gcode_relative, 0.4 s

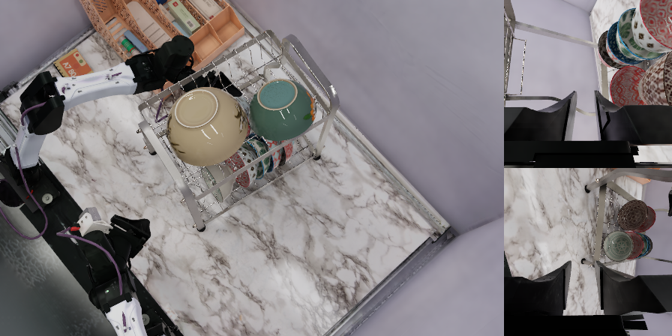R 148 -51 176, 53 57 -63, 78 -4 63, 39. L 537 37 215, 28 -92 -26, -50 9 -86, 32. Camera 222 -401 1592, 16 19 -97, 75 -66 0

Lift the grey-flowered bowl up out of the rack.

T1 G91 G1 X-1.8 Y1.0 Z1.4 A-2.7 B0.6 C3.1 S38.2
T2 G91 G1 X-0.7 Y-1.5 Z-0.7 A0.2 B0.0 C0.1 S31.8
